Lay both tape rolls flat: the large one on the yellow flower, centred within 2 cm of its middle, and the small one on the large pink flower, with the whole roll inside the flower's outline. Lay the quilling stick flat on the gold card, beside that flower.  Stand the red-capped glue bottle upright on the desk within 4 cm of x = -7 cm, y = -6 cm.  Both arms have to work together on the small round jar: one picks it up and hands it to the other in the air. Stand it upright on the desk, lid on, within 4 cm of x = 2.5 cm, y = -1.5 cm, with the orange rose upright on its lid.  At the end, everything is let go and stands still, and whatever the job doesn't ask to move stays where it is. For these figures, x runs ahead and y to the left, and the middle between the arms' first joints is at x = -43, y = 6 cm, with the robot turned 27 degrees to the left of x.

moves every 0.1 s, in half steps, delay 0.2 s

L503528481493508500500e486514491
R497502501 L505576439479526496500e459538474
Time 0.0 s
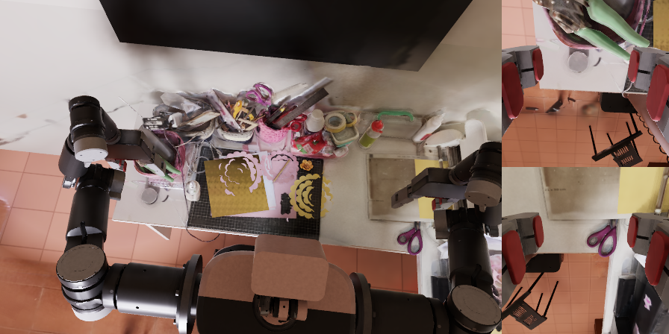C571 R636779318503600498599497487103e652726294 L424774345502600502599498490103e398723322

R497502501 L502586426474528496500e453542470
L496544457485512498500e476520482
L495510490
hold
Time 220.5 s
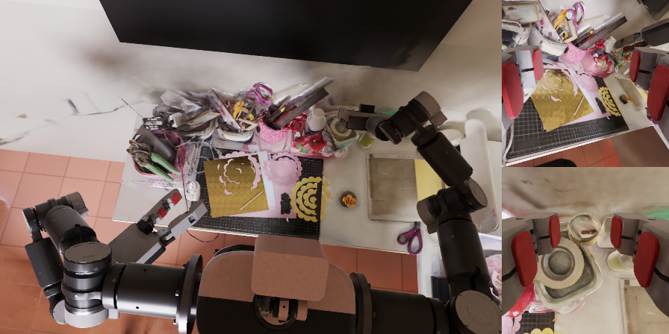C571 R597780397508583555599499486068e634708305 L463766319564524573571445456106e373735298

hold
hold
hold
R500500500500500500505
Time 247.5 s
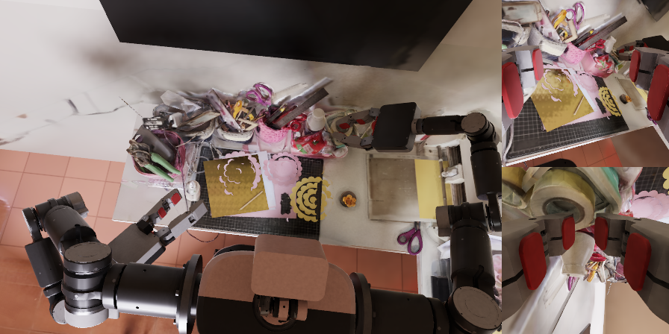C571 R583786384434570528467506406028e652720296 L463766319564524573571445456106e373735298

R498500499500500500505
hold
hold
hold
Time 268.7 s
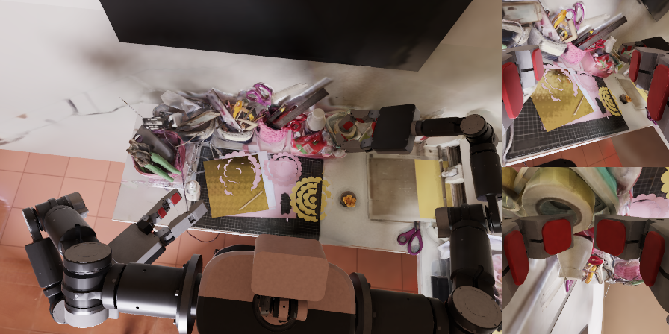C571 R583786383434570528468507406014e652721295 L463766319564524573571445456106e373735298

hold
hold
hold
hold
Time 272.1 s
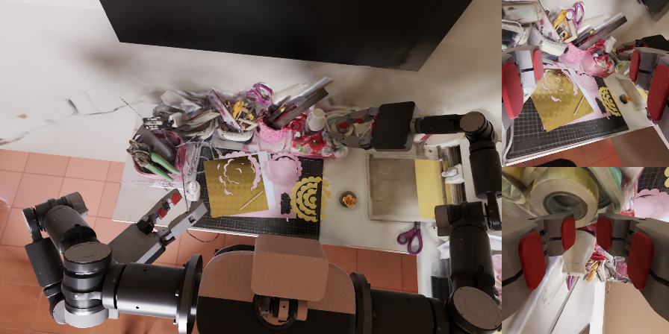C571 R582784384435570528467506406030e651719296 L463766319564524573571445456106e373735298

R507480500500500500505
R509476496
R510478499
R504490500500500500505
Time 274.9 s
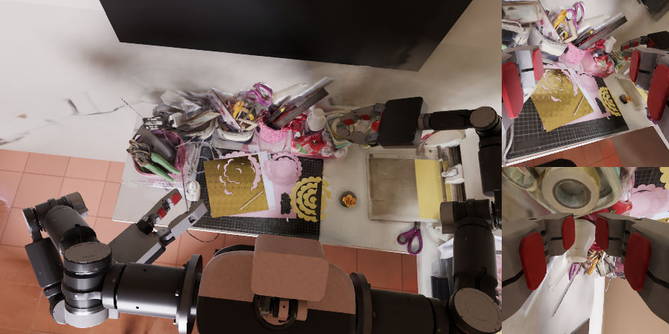C571 R585778384435571528467507406022e652715296 L463766319564524573571445456106e373735298

hold
hold
R500500500500500500505
hold
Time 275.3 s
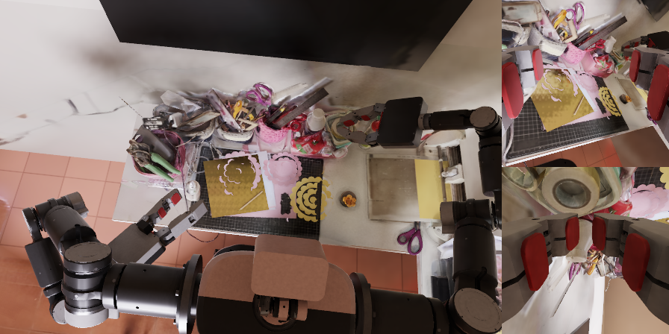C571 R585778384435571528467507406032e652715296 L463766319564524573571445456106e373735298

hold
R500500500500500500506
hold
hold
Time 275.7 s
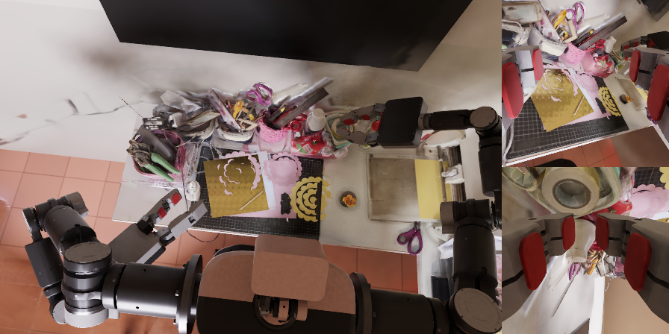C571 R585778384435571528467507406031e652715296 L463766319564524573571445456106e373735298

R500500500500500500506
hold
hold
R500500500500500500506
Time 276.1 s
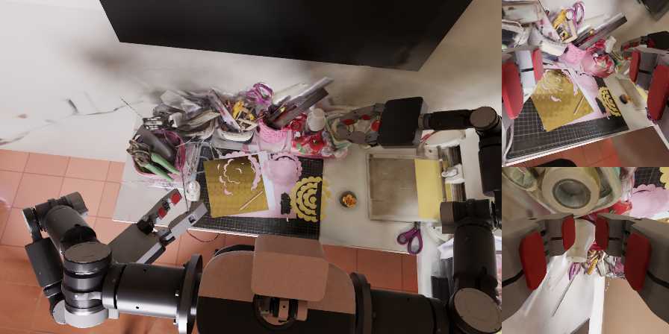C571 R585778384435571528467507406022e652715296 L463766319564524573571445456106e373735298

hold
hold
R500500500500500500507
hold
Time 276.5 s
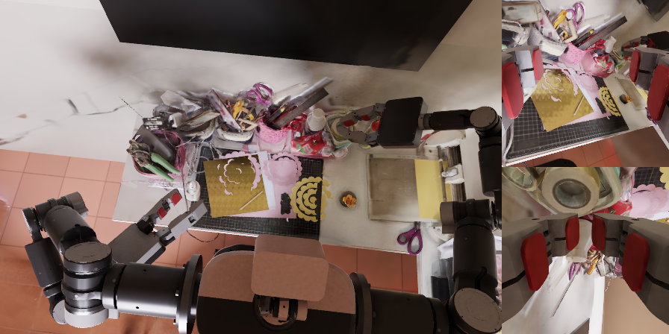C571 R585778384435571528467507406031e652715296 L463766319564524573571445456106e373735298

hold
R500500500500500500506
hold
hold
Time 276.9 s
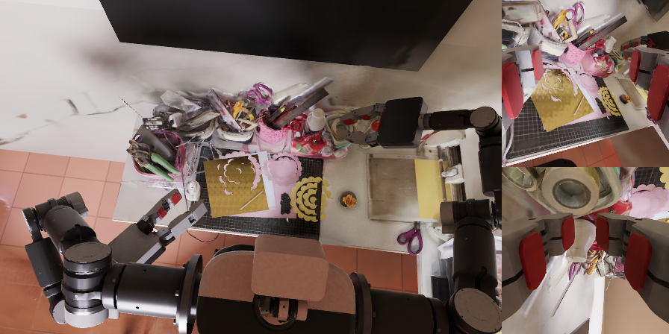C571 R585778384435571528467507406031e652715296 L463766319564524573571445456106e373735298

R500500500500500500505
hold
hold
R500500500500500500505
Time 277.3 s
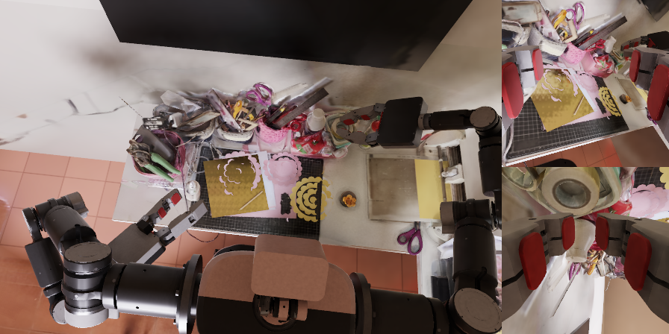C571 R585778384435571528467507406023e652715296 L463766319564524573571445456106e373735298

hold
hold
R500500500500500500506
hold
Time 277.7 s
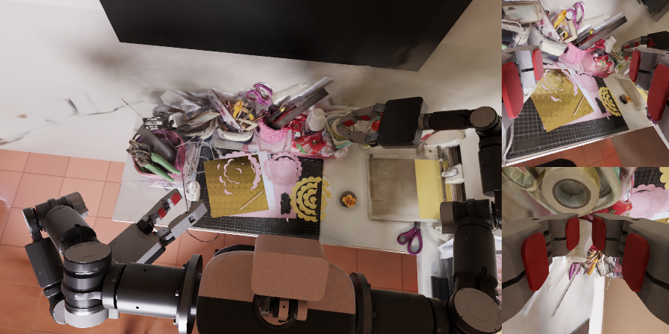C571 R585778384435571528467507406031e652715296 L463766319564524573571445456106e373735298

hold
R500500500500500500505
hold
hold
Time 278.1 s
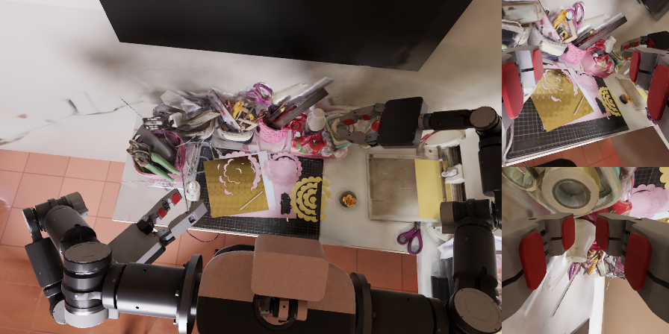C571 R585778384435571528467507406032e652715296 L463766319564524573571445456106e373735298

R500500500500500500505
hold
hold
R500500500500500500505
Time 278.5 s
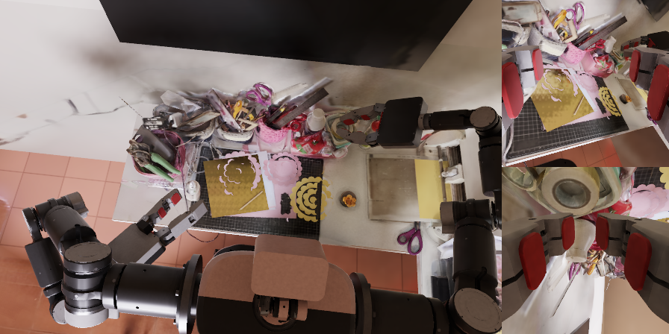C571 R585778384435571528467507406023e652715296 L463766319564524573571445456106e373735298

hold
hold
R500500500500500500505
hold
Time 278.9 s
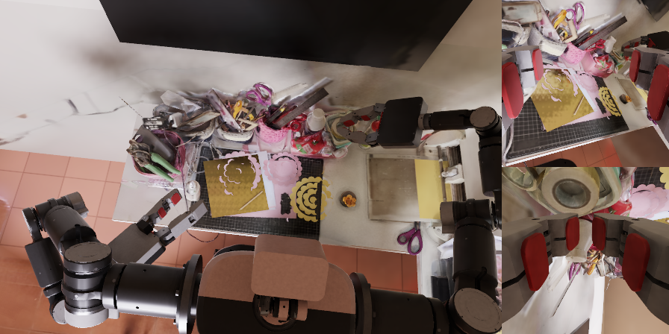C571 R585778384435571528467507406031e652715296 L463766319564524573571445456106e373735298

hold
R500500500500500500505
hold
hold
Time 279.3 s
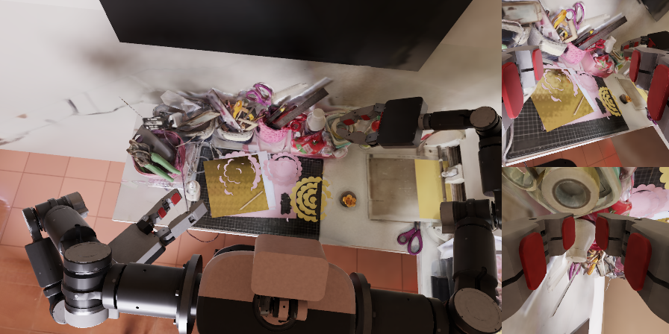C571 R585778384435571528467507406031e652715296 L463766319564524573571445456106e373735298

R500500500500500500507
hold
hold
R500500500500500500505
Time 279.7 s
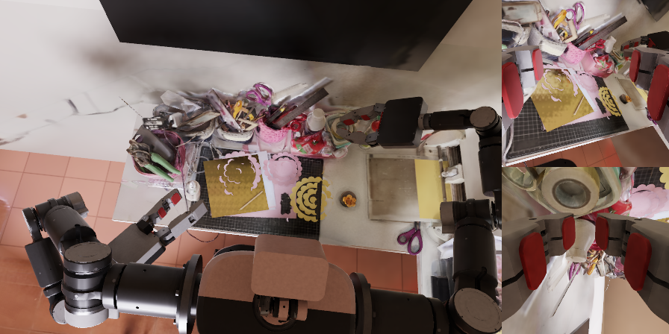C571 R585778384435571528467507406023e652715296 L463766319564524573571445456106e373735298

hold
hold
R500500500500500500506
hold
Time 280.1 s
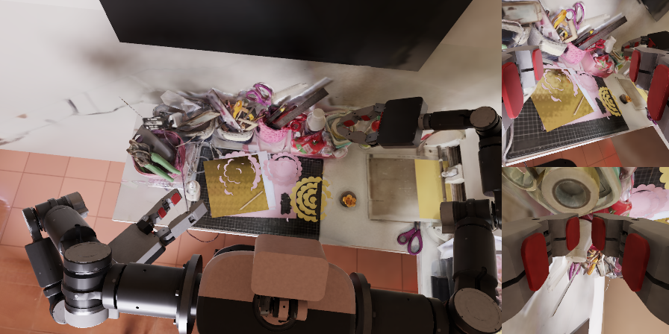C571 R585778384435571528467507406031e652715296 L463766319564524573571445456106e373735298

hold
R500500500500500500506
hold
hold
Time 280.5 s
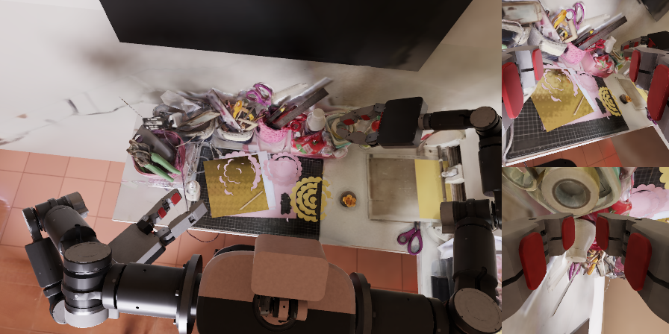C571 R585778384435571528467507406031e652715296 L463766319564524573571445456106e373735298

R500500500500500500505
hold
hold
R500500500500500500505
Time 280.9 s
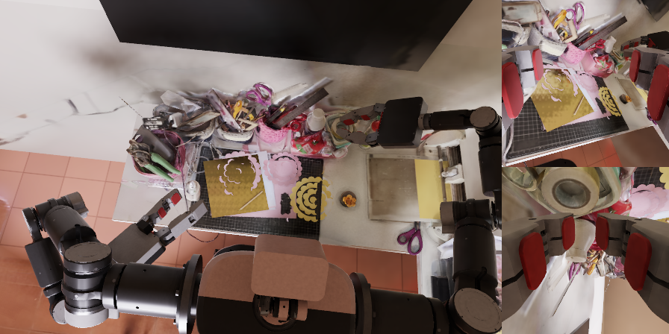C571 R585778384435571528467507406023e652715296 L463766319564524573571445456106e373735298

hold
hold
R500500500500500500506
hold
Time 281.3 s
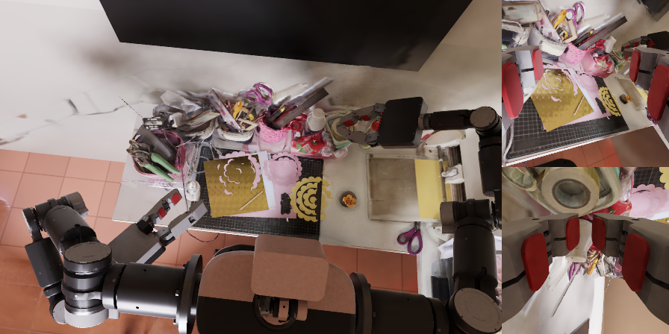C571 R585778384435571528467507406031e652715296 L463766319564524573571445456106e373735298

hold
R500500500500500500505
hold
hold
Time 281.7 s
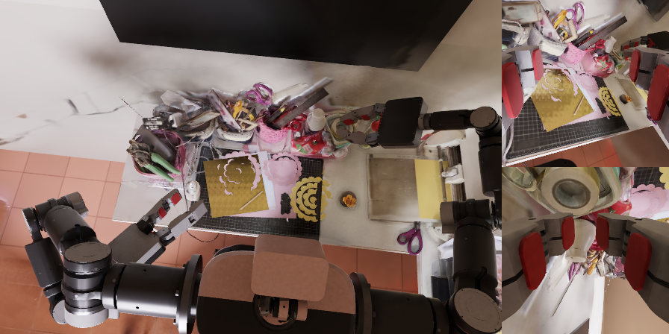C571 R585778384435571528468507406030e652715296 L463766319564524573571445456106e373735298

R500500500500500500505
hold
hold
R500500500500500500505
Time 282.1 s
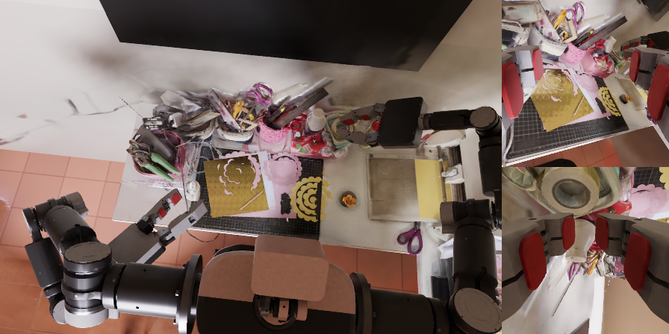C571 R585778384435571527468507406023e652715296 L463766319564524573571445456106e373735298

hold
hold
R500500500500500500505
hold
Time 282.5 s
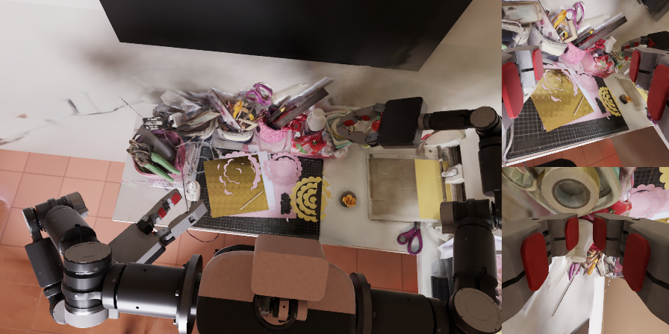C571 R585778384435571527468507406028e652715296 L463766319564524573571445456106e373735298

hold
hold
hold
hold
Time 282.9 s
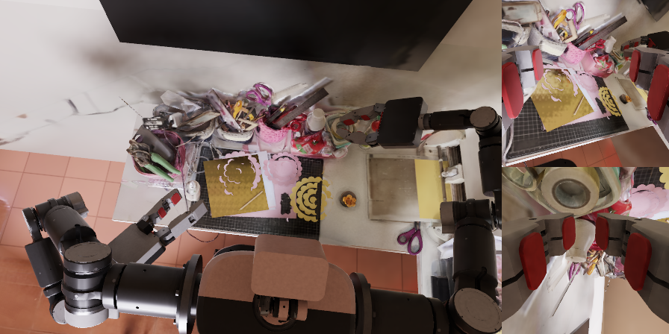C571 R585778384435571527468507406032e652715296 L463766319564524573571445456106e373735298

hold
hold
hold
R500500500500500500505
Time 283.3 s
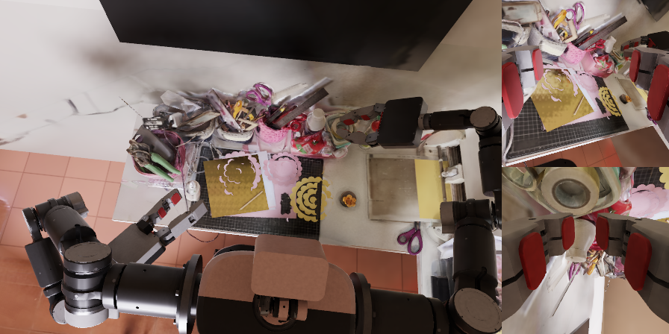C571 R585778384435571527468507406024e652715296 L463766319564524573571445456106e373735298

hold
hold
R500500500500500500505
hold
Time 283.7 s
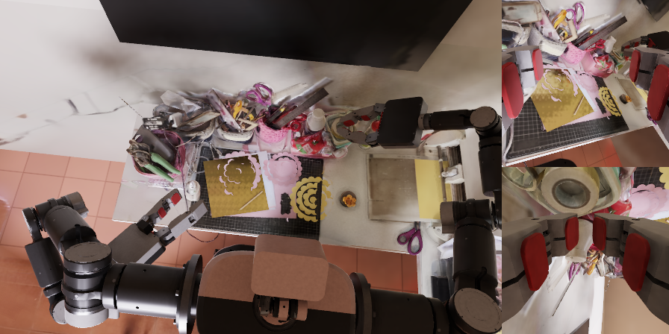C571 R585778383435571527468507406031e652715296 L463766319564524573571445456106e373735298

hold
R500500500500500500505
hold
hold
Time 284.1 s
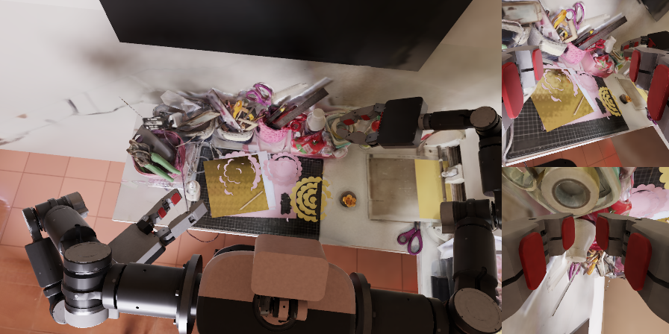C571 R585778383435571527468507406031e652715296 L463766319564524573571445456106e373735298

R500500500500500500505
hold
hold
R500500500500500500505
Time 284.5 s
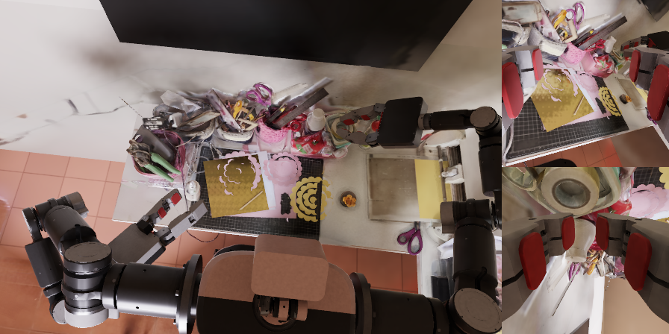C571 R585778383435571527468507406023e652715296 L463766319564524573571445456106e373735298

hold
hold
R500500500500500500506
hold
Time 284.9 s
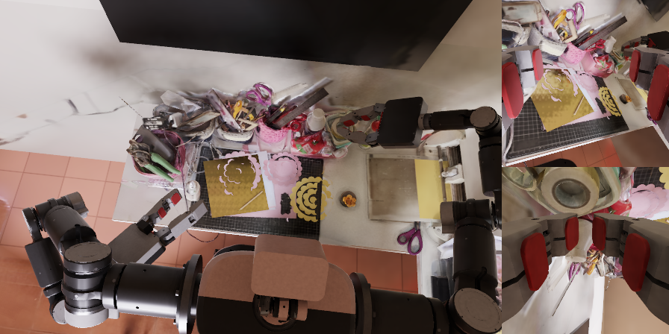C571 R585778383435571527468507406031e652715296 L463766319564524573571445456106e373735298

hold
R500500500500500500505
hold
hold
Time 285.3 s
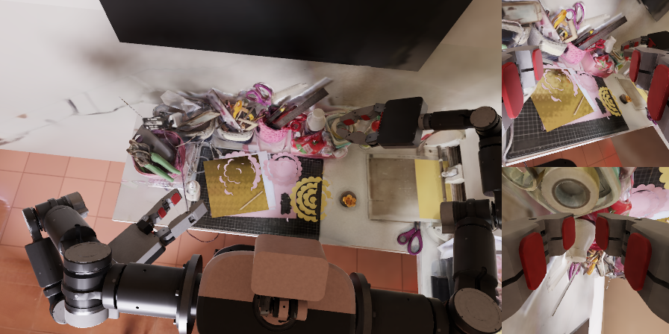C571 R585778383435571527468507406031e652715296 L463766319564524573571445456106e373735298

R500500500500500500505
hold
hold
R500500500500500500505
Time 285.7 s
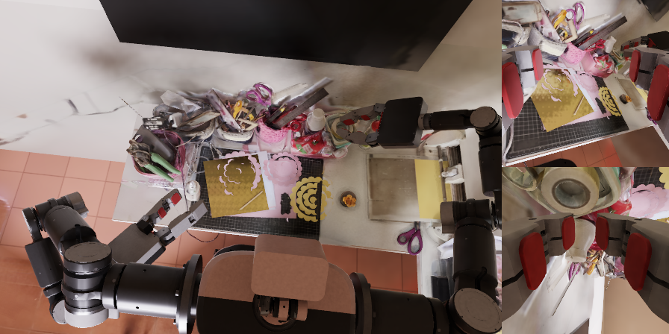C571 R585778383435571527468507406023e652715296 L463766319564524573571445456106e373735298

hold
hold
R500500500500500500505
hold
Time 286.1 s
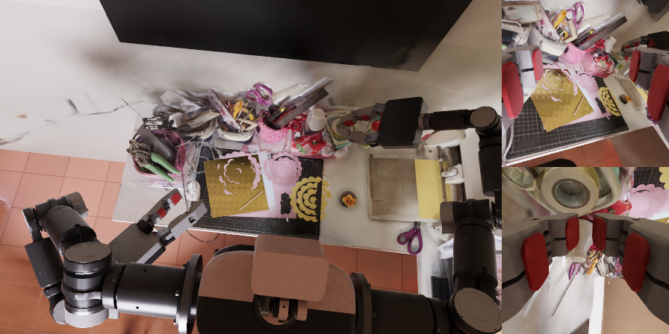C571 R585778383435571527468507406031e652715296 L463766319564524573571445456106e373735298

hold
R493502493504490490500e491488506
R481502478516466463500e474464519
R481496474534440431500e456436529
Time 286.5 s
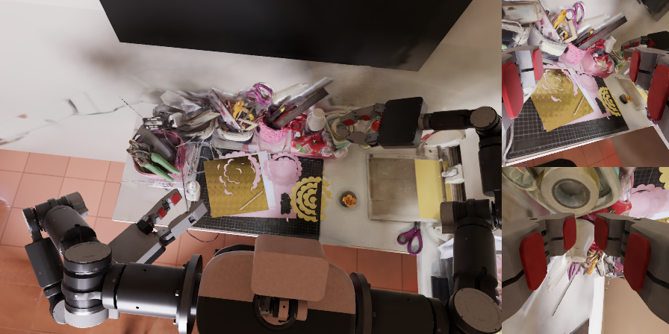C571 R584778383436572527470508405031e650712298 L463766319564524573571445456106e373735298

R503478492548428410500e441416529
R529452521552430403505e437410522
R537430542549442415500e440418512
R526440538533466445500e460446503
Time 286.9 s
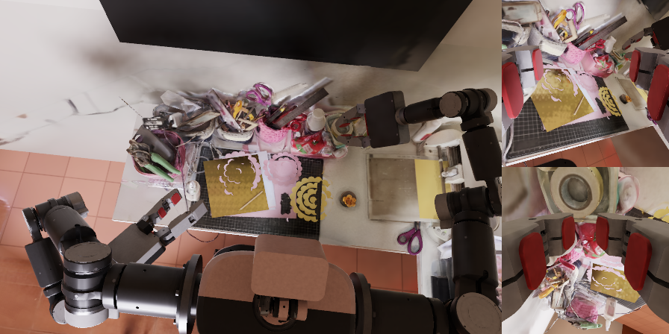C571 R586775381476592530531537412026e642700302 L463766319564524573571445456106e373735298

R511472516513488480506e483478501
R501494503
hold
R500500500500500500508
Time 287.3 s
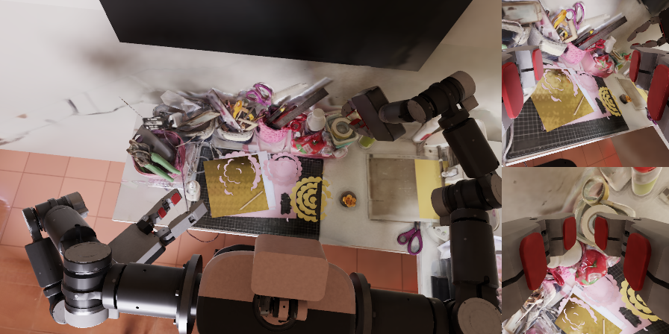C571 R589767386493591541553539424022e635691303 L463766319564524573571445456106e373735298

hold
hold
R500500500500500500507
hold
